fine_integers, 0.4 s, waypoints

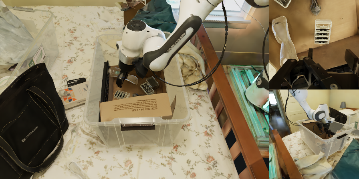R 682 -50 123, 20 -7 -98, 35 94 0, 63. Camera 601 669 908, 2 -65 -76, -100 -3 0
68192,-5040,12339,5140,28849,-561,6305

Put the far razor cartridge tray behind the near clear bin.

68729,-5517,1489,5044,28970,-457,6369
